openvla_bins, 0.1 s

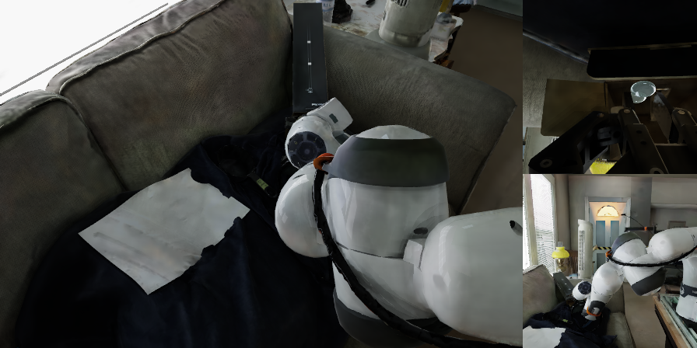R 135 -134 1052, 17 -27 95, -98 -13 14, 26. Camera 818, 0 -67 -74

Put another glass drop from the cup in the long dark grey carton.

127 131 119 125 127 128 77
